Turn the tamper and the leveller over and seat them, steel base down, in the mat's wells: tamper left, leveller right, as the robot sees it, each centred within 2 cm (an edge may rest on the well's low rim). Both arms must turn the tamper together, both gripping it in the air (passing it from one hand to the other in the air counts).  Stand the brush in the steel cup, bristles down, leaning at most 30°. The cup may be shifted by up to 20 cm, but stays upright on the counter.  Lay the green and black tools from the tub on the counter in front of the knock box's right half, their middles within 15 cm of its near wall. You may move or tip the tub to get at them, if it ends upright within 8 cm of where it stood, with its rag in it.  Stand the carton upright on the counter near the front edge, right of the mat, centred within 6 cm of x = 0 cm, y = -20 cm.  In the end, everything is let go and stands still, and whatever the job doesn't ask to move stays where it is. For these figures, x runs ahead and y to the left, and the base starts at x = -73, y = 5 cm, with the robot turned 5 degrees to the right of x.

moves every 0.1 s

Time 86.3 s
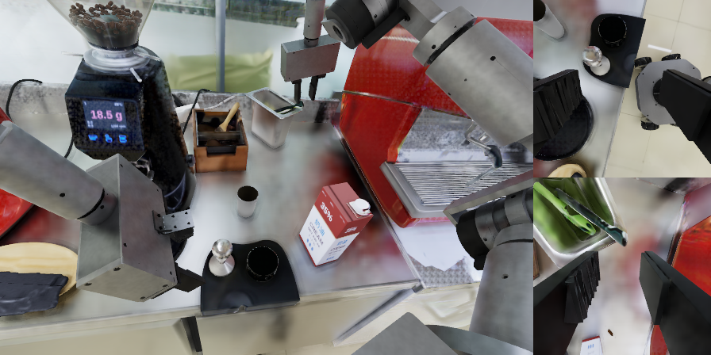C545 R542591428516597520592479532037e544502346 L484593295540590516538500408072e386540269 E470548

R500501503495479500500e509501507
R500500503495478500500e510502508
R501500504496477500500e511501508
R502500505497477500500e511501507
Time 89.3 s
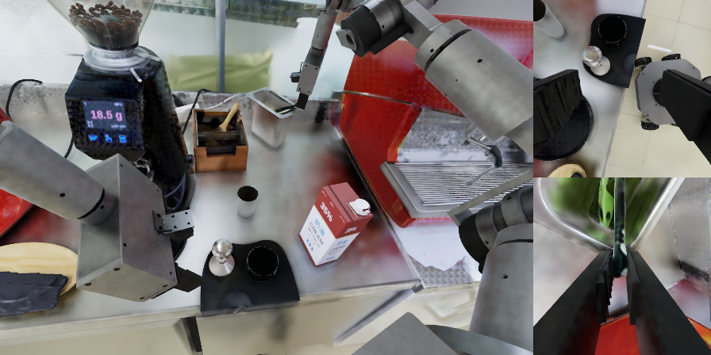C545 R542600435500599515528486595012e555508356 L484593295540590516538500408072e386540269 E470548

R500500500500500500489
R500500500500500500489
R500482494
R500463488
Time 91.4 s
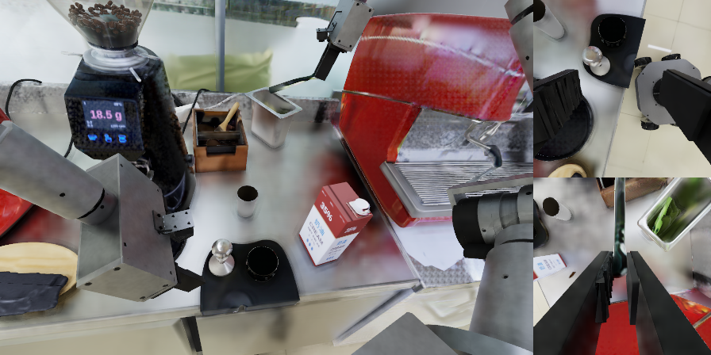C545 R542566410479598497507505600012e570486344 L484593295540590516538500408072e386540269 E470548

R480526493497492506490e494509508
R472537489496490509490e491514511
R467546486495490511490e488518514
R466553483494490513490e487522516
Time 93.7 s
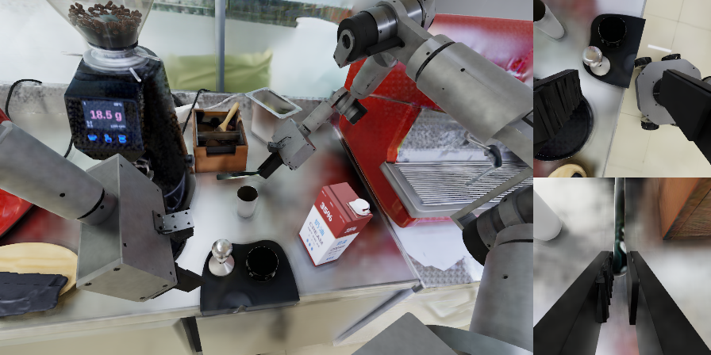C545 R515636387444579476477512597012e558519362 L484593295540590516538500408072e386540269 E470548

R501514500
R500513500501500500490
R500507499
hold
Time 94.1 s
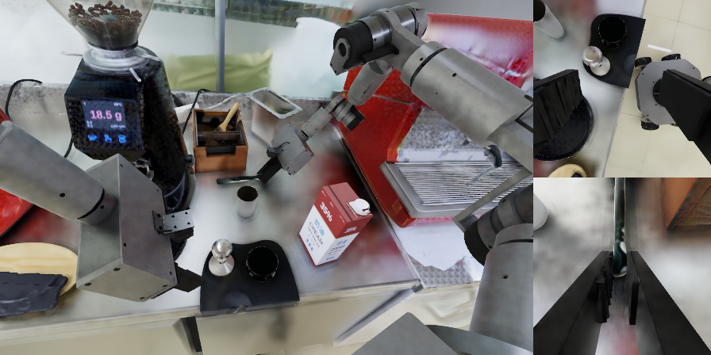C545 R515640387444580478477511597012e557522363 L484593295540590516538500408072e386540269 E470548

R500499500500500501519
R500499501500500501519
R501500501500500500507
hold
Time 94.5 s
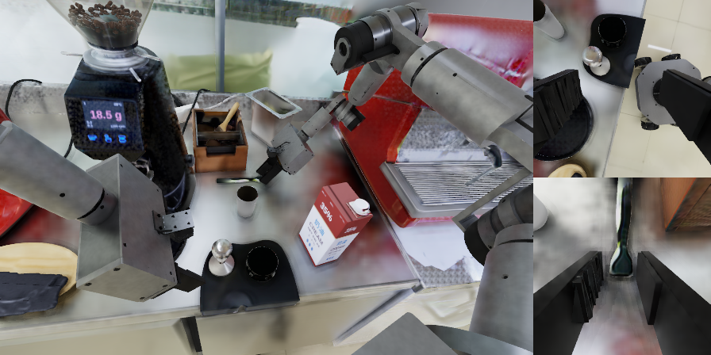C545 R515640387443579478477511597031e558522363 L484593295540590516538500408072e386540269 E470548

hold
hold
R503487501
R505474502
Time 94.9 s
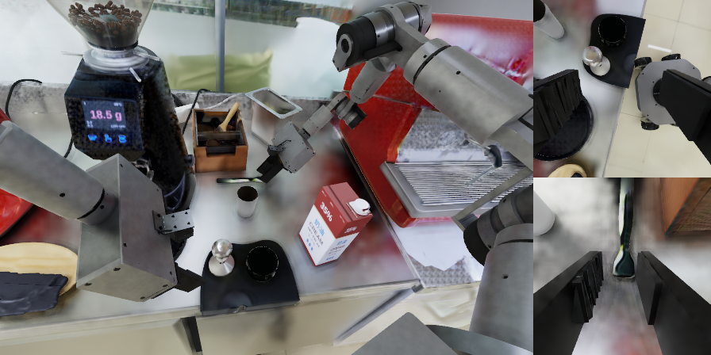C545 R516636387443579477477511597031e558519362 L484593295540590516538500408072e386540269 E470548

R505463514500507496500
R505456524500513492500
R505454527501514491500
R504453527501514491500
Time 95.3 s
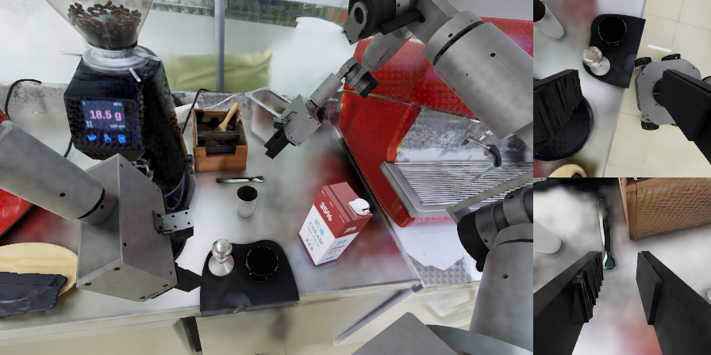C545 R519618397449585487498513599031e556506355 L484593295540590516538500408072e386540269 E470548

R502453526501513491500
R503453527502513490500
R504454527502513491500
R505454528501513491500
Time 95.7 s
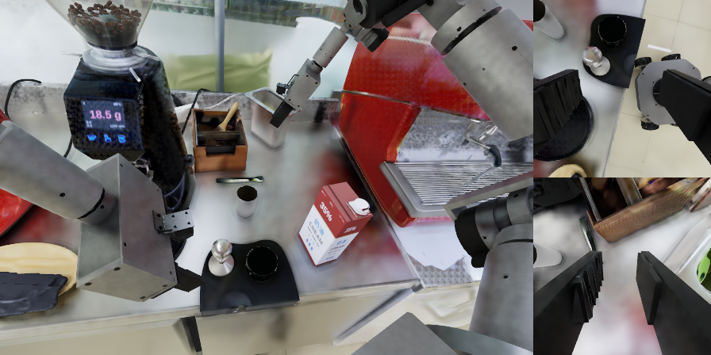C545 R520598408460592498521512597031e551498347 L484593295540590516538500408072e386540269 E470548

R503475515501508495500
R500494504
hold
hold
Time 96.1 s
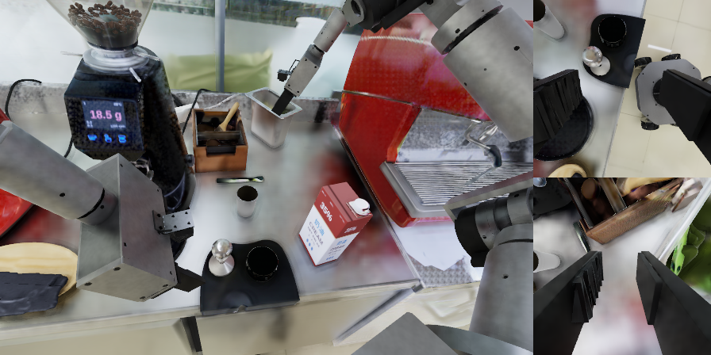C545 R521593411463593501525509596031e549498346 L484593295540590516538500408072e386540269 E470548

hold
R504502509500502498500e499506505
R513505531501509495500e497517513
R520510550503516492500e496529520
R524515553503517490500e496536523
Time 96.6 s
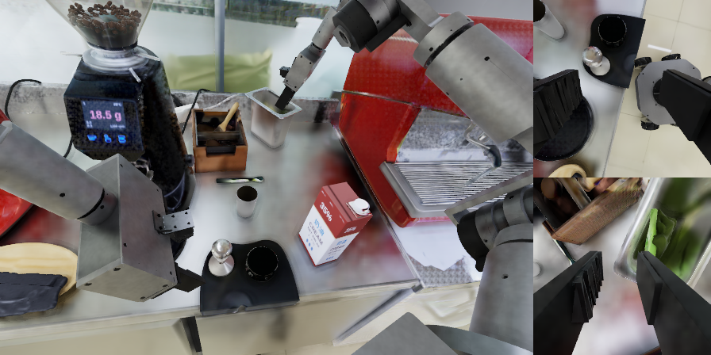C545 R526596426471595508541505591031e548505351 L484593295540590516538500408072e386540269 E470548

R521517542503514491500e498535521
R514514525502508494500e499523513
R505507509500503497500e500511506
R502502502
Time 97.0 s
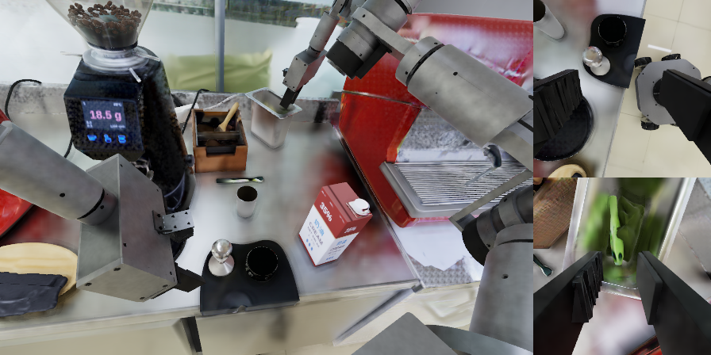C545 R530601435479597513551500586031e547514356 L484593295540590516538500408072e386540269 E470548

hold
hold
hold
R498505500499499498500
R495511500498499496500
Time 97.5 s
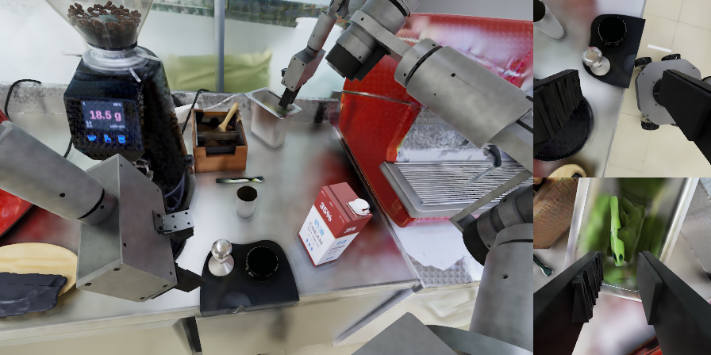C545 R529602435481597512551499586031e547516357 L484593295540590516538500408072e386540269 E470548

R495513500498500496500
R497512501
R498513502
R498514501
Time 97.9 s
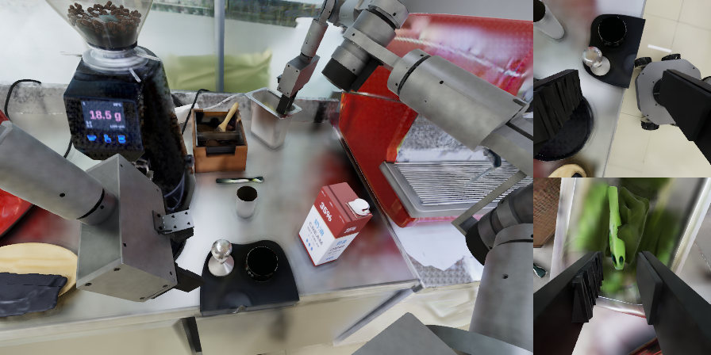C545 R529607436484598511551499586031e547520358 L484593295540590516538500408072e386540269 E470548

R498514501
R498514501
R498514501
R499510501
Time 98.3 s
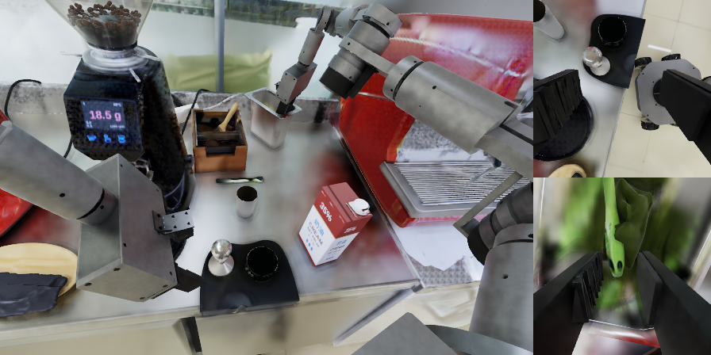C545 R528613436484598511551499586031e546524359 L484593295540590516538500408072e386540269 E470548

R499510501
R498513501
R498514500
R498514501
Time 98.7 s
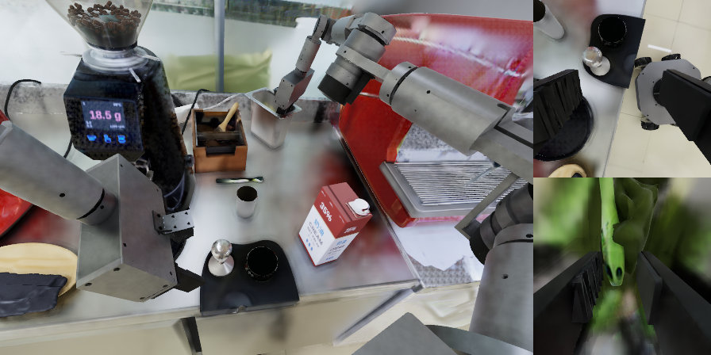C545 R527618437484598511551499586031e546527360 L484593295540590516538500408072e386540269 E470548

R498513501
R498514501
R498510501
R500504500
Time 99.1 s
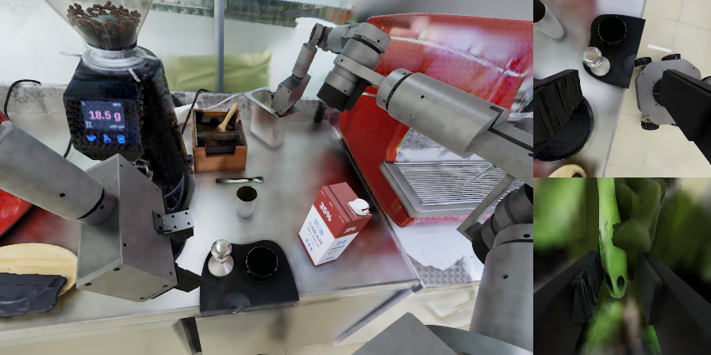C545 R526622438484598511551499586031e547530361 L484593295540590516538500408072e386540269 E470548

hold
R500500500500500500469
R499500500500500500469
R499501500499500500482
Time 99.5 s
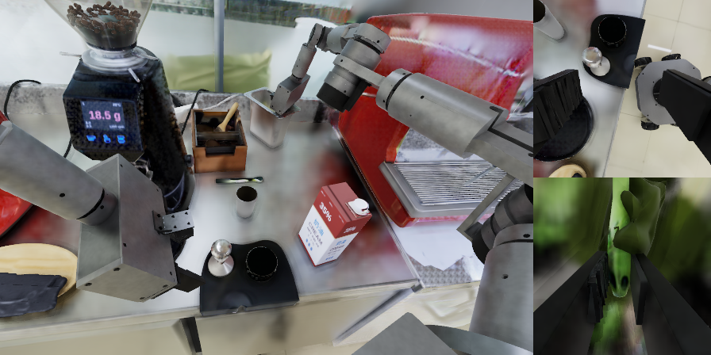C545 R526622438484598511551499586019e546530361 L484593295540590516538500408072e386540269 E470548

R500500500499500500483
R501500500500500500483
R504480498
R506460496
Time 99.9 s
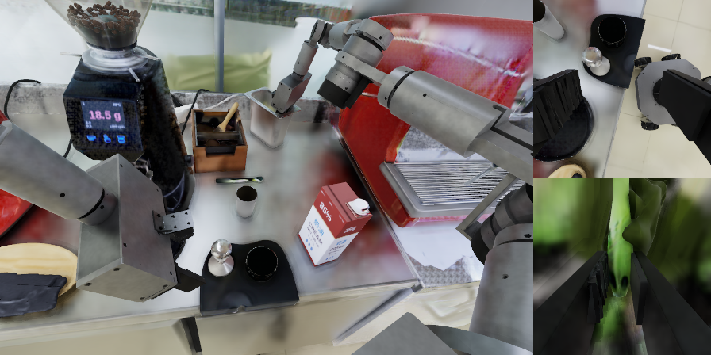C545 R526617436483598510551500586019e547527360 L484593295540590516538500408072e386540269 E470548

R507453496
R506451497
R501457482501492501490
R496461468502485502490
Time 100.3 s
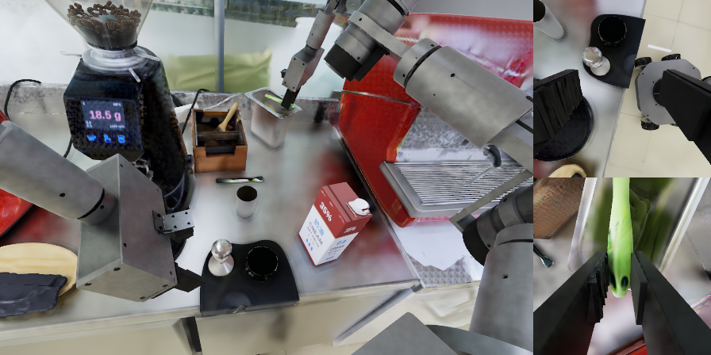C545 R530599431483598510544499590019e546513354 L484593295540590516538500408072e386540269 E470548

R492461461501484503490
R494462462501485504490
R492461463502484504490
R492461462501484503490
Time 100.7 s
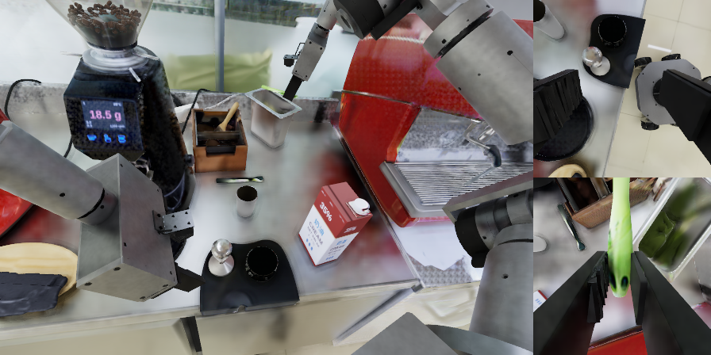C545 R527582414476597507520498598019e544495340 L484593295540590516538500408072e386540269 E470548

R494462462501485503490
R494462463502484503490
R495478480501491502490
R497494497
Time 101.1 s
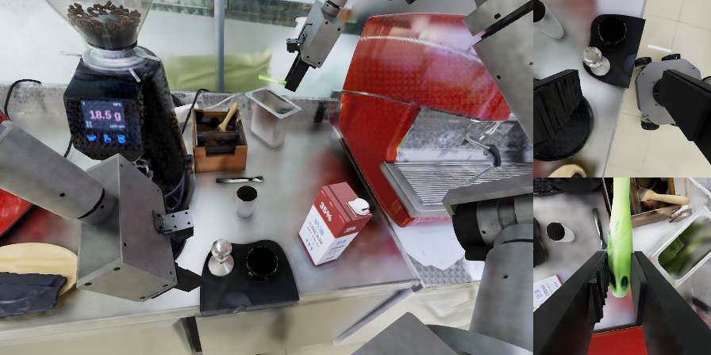C545 R524570402473596503503497600019e546486330 L484593295540590516538500408072e386540269 E470548

hold
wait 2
R495506500500499500490e497502501
R482524496501496501490e490508501
R467548490501493501490e481514500
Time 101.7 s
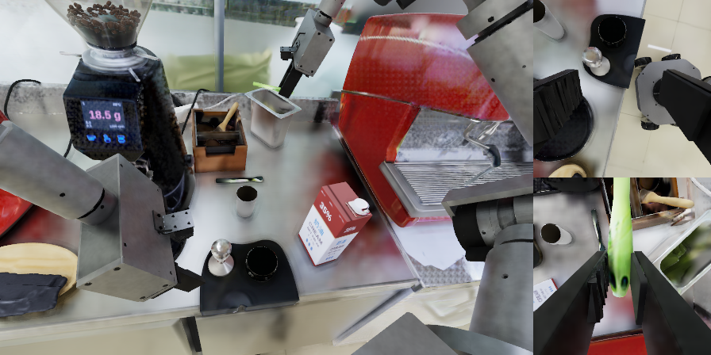C545 R519578401472596504499496600019e543488330 L484593295540590516538500408072e386540269 E470548

R459569480501491500490e474522501
R461583469500490499490e470526499
R469589457499490497490e470530498
R480589449498491495490e471530497
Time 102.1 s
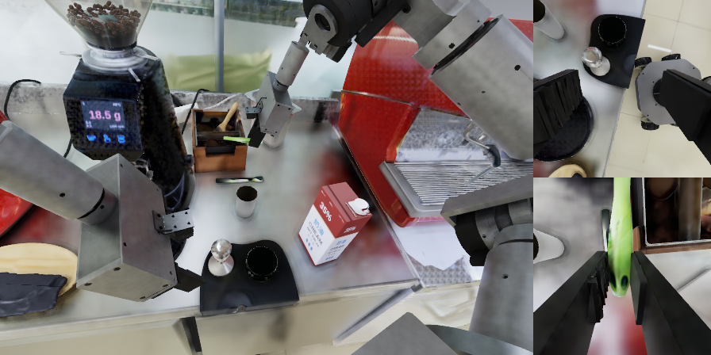C545 R505614388474597501485495599019e532499330 L484593295540590516538500408072e386540269 E470548

R492581446497492494490e475529496
R500562453497494494490e481523496
R502536470498496496490e489514497
R501513487e496505499
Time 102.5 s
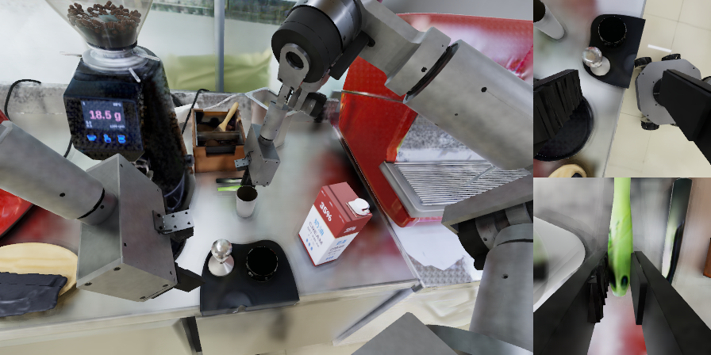C545 R504636371481598495477500597019e524508329 L484593295540590516538500408072e386540269 E470548

R500502498
hold
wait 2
R499506500
R499512500
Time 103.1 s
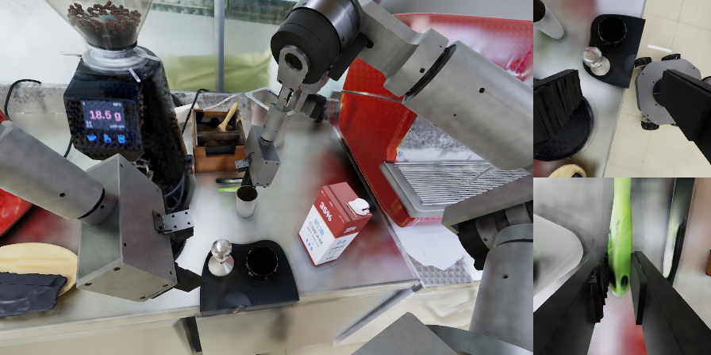C545 R505638371482598496477500597019e524508329 L484593295540590516538500408072e386540269 E470548

R500515500501501500490
R500509500
R500502499
hold
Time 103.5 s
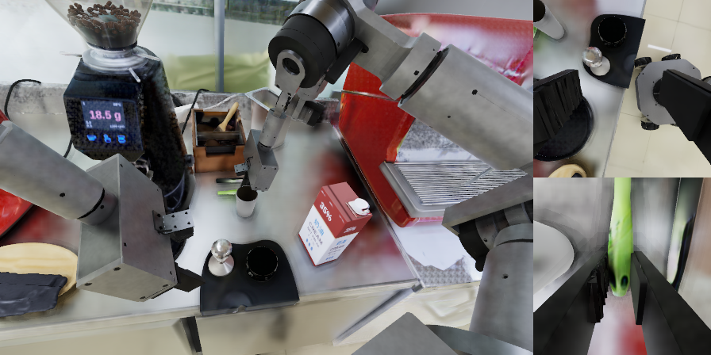C545 R504641372481598498478498597019e524510330 L484593295540590516538500408072e386540269 E470548

R500500500500500500514
R500500500500500500513
hold
hold
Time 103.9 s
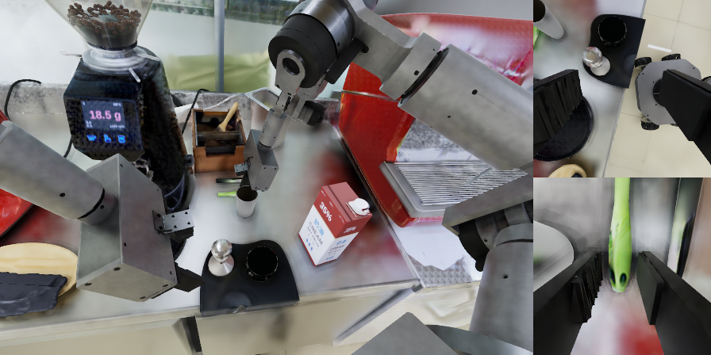C545 R504641372481598498478498597032e524510330 L484593295540590516538500408072e386540269 E470548

hold
hold
R501487500
R502473500
R498467510505494497500
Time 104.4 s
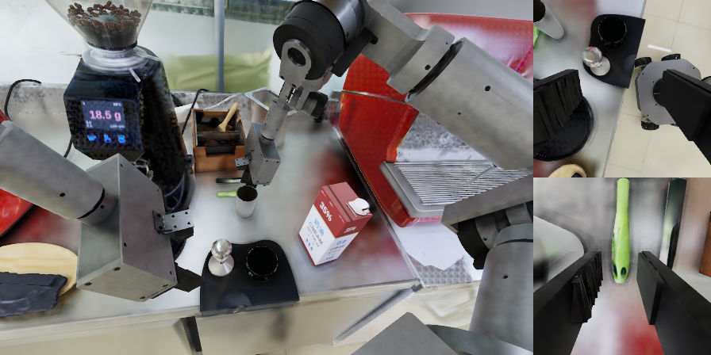C545 R505634372482598498476498597032e525506327 L484593295540590516538500408072e386540269 E470548

R495467518510488495500e499484479
R494465521512486494500e500484479
R493466520512487494500
R494466521512486494500
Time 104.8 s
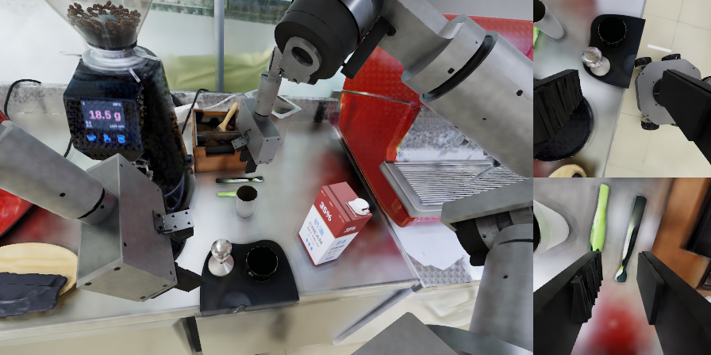C545 R503619380491599512457485589032e523500318 L484593295540590516538500408072e386540269 E470548

R494467519511486494500
R497481511507493497500
R499496503e504495500
Re504497504
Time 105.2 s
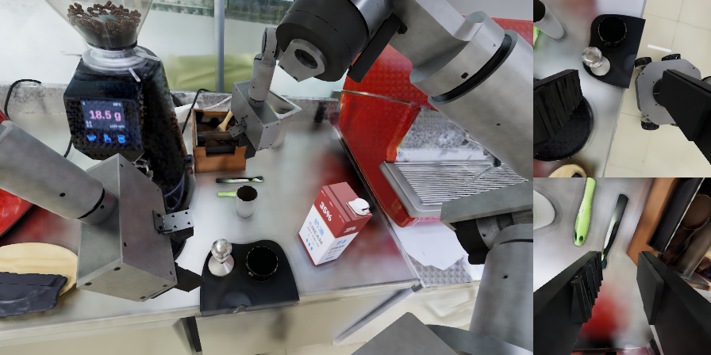C545 R502612385493598520447480583032e523498313 L484593295540590516538500408072e386540269 E470548

hold
hold
R498499513503497499500e498504503
R493495547512488495500e495513512
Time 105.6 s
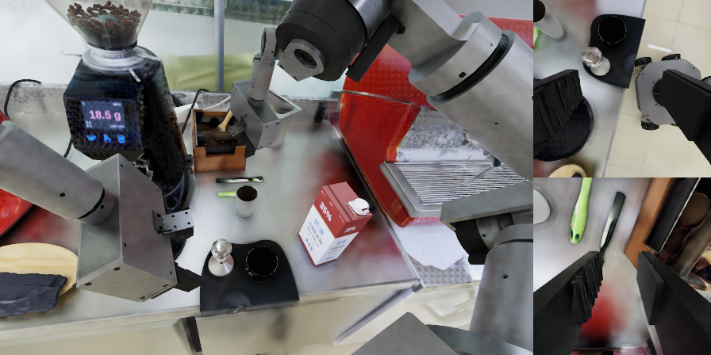C545 R501612390493597524443477579032e523500315 L484593295540590516538500408072e386540269 E470548

R488490581521477491500e491525521
R483486595525471486500e489533526
R477483591526470484500e490536526
R475485570522473485500e493532521
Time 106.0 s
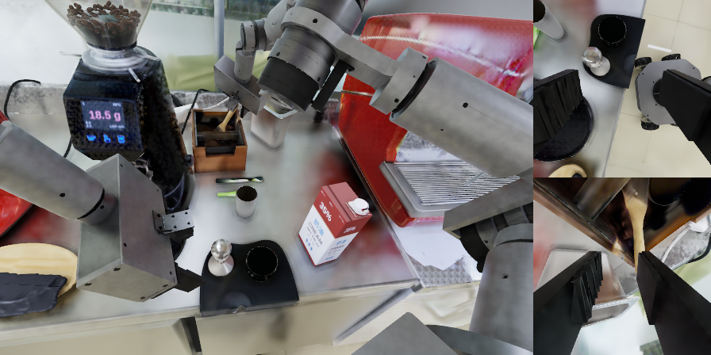C545 R492605427495583555412470537032e519512324 L484593295540590516538500408072e386540269 E470548

R484493541513483489500e496522514
R494499515505493495500e499509506
R500501503
hold
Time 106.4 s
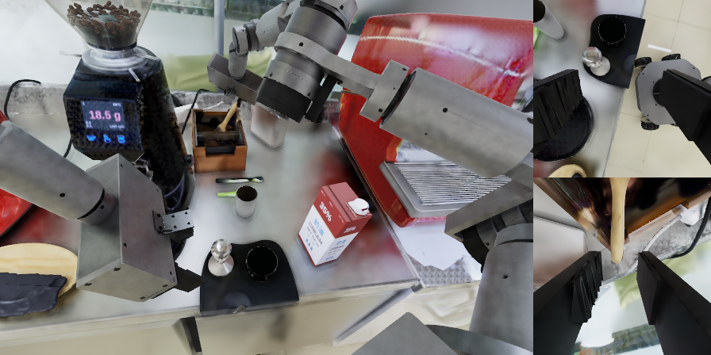C545 R489603435494578562406474524032e518517327 L484593295540590516538500408072e386540269 E470548

hold
hold
R502503505500501501500
R503506510500502501500
R503508511499502501500
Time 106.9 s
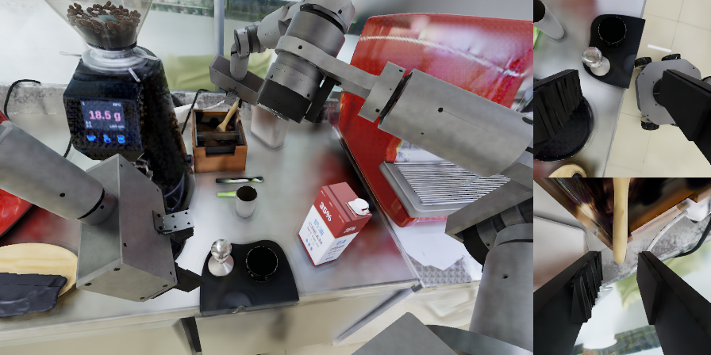C545 R490605437494579561407473526032e519518330 L484593295540590516538500408072e386540269 E470548

R503509511499502501500
R504509512500502501500
R504508511500502502500
R503506508
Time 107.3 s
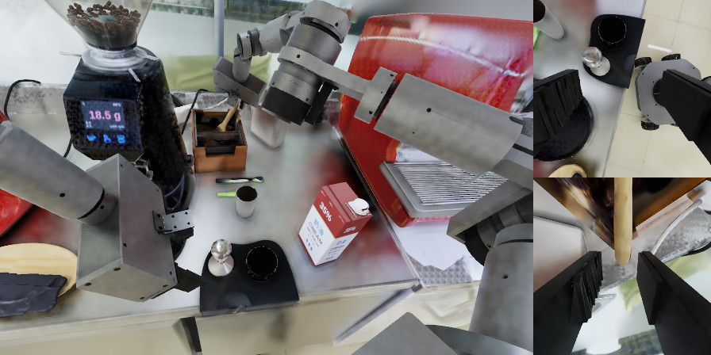C545 R491609442494579561408472529032e520522334 L484593295540590516538500408072e386540269 E470548

R501508507
R500511508
R500511509
R500511509
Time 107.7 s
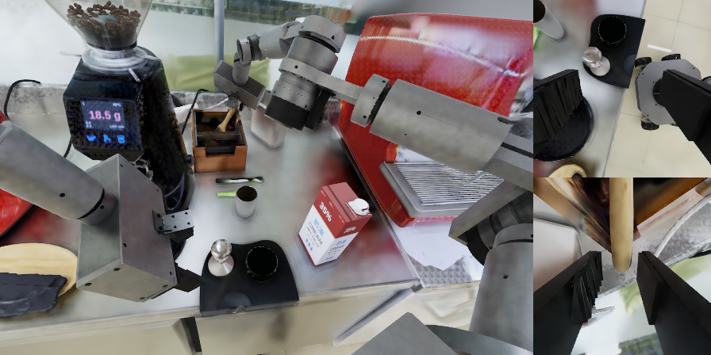C545 R490613445494579561409471528032e521526338 L484593295540590516538500408072e386540269 E470548

R501510508
R501505504
hold
R500500500500500500469
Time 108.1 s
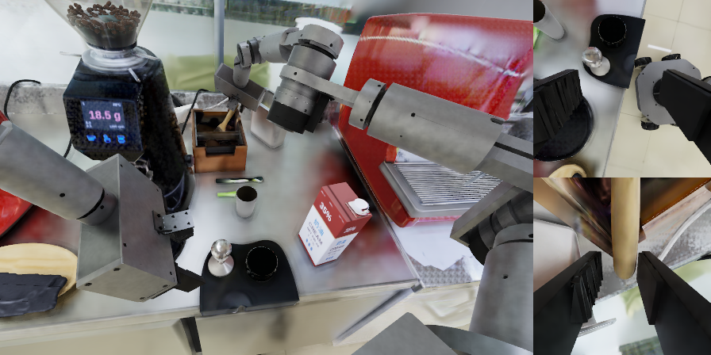C545 R491614447494579561408471528025e521529340 L484593295540590516538500408072e386540269 E470548

R500500500500500500469
R500501500500501500484
R499500500500500500484
R499500500500500500484
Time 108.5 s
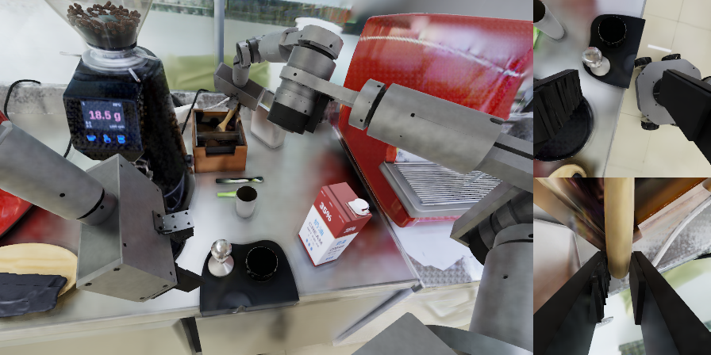C545 R490614447494579561409471529018e522528340 L484593295540590516538500408072e386540269 E470548

R499477502
R498455505
R498448502
R499449497
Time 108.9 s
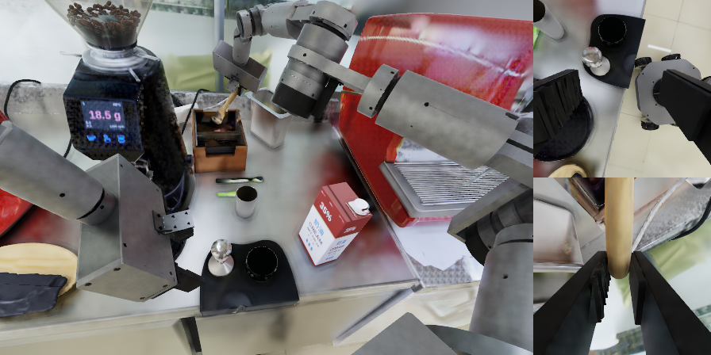C545 R490598447494579561409471529018e523520338 L484593295540590516538500408072e386540269 E470548

R507455483496507502490
R514460471492514503490
R514461468492515504490
R515461469492515504490
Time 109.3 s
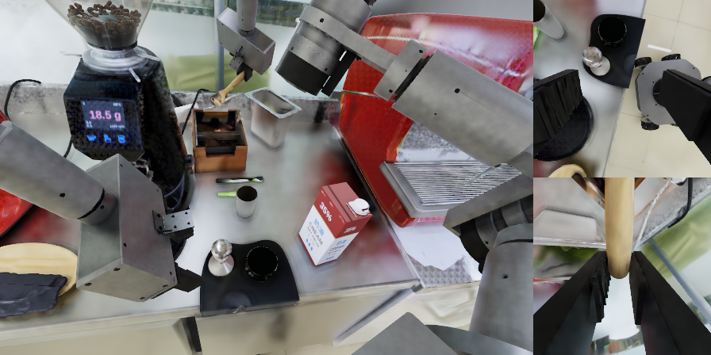C545 R496581435502586551418472549018e525509333 L484593295540590516538500408072e386540269 E470548

R515461468491515504490
R515462468491516504490
R515462470492516504490e518477499
R516462469492515503490e521476502
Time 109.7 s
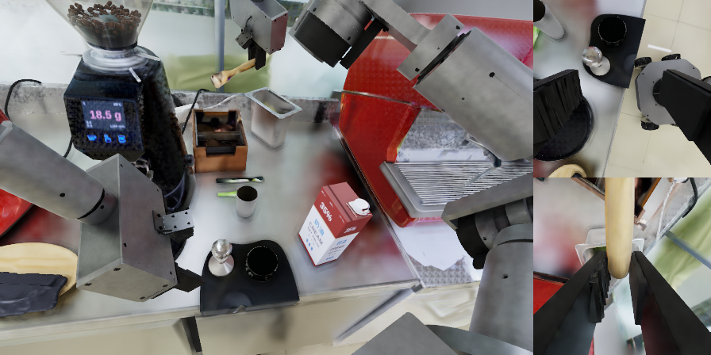C545 R504565420509592537434477572018e530500330 L484593295540590516538500408072e386540269 E470548

R515462468491515504490
R515463469491516504490
R516463470491516504490
R516464470491515504490
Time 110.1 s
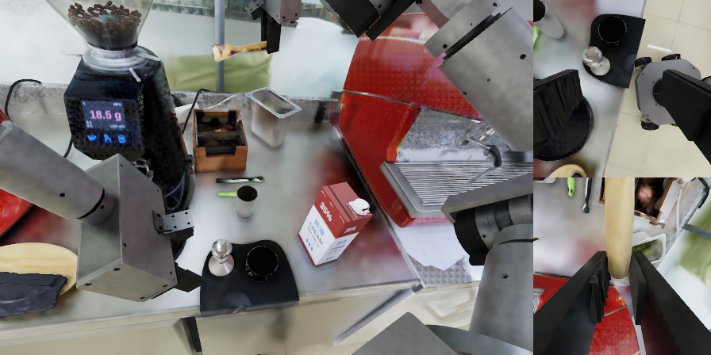C545 R510550405509597520455486588018e538493332 L484593295540590516538500408072e386540269 E470548

R509479485496508502490
R503494498
Re504499502
Re504499502
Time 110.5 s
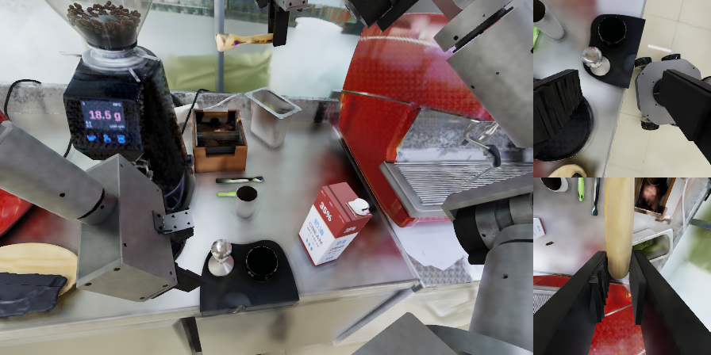C545 R512546403510598518459488590018e541491333 L484593295540590516538500408072e386540269 E470548

hold
hold
hold
R500502499499501500490e500500501
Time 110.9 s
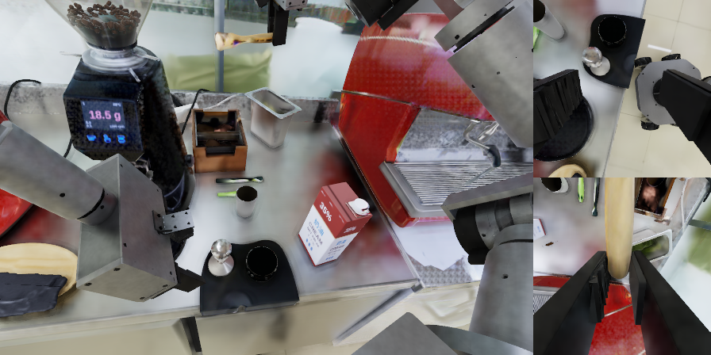C545 R512546403509598518459488590018e541491334 L484593295540590516538500408072e386540269 E470548

R499508495497504501490e499502502
R499516491494508502490e499504504
R498523486491511503490e499507507
R499529483488515503490e499509509
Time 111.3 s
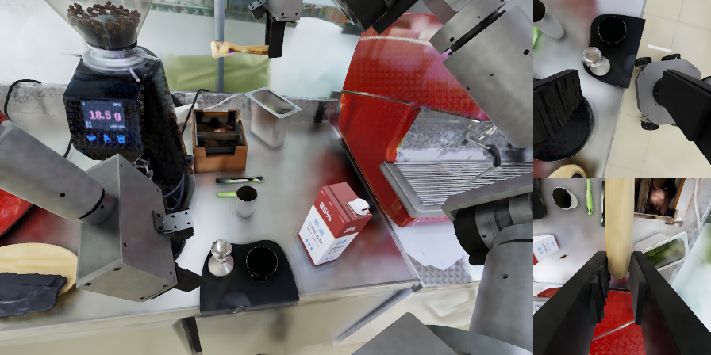C545 R511553399507600507472496596018e541494336 L484593295540590516538500408072e386540269 E470548

R498532477485518504490e498512512
R498535474483521503490e498514513
R497536470480523502490e498518516
R497535468478525500490e498520517
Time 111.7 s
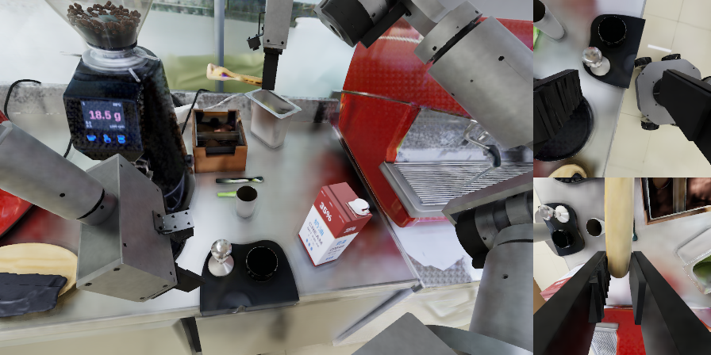C545 R510568386500597477506523597018e540500341 L484593295540590516538500408072e386540269 E470548

R497533465476527498490e499521517
R496530464475528497490e500521516
R495526464473529495490e500522516
R495522465472529492490e501524516
